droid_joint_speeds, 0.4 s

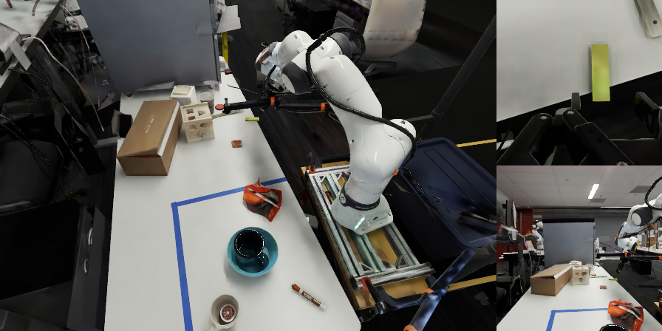R joints -54 51 -31 -89 65 127 71, 206 -694 83, 42 -7 -90, -18 -98 -1, 55. Camera 469 434 899, -11 -66 -74, -99 17 0

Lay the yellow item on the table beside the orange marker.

[0.00, 0.00, 0.00, 0.01, 0.00, 0.00, 0.00, 0.35]
